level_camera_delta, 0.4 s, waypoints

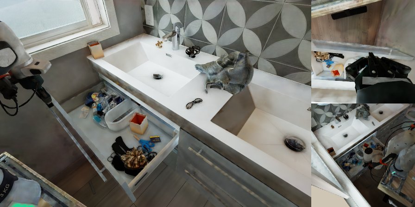R -501 456 486, 0 100 -1, -79 1 61, 1. Camera 447, -4 70 71, 100 5 0

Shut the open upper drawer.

R480530495503496498499
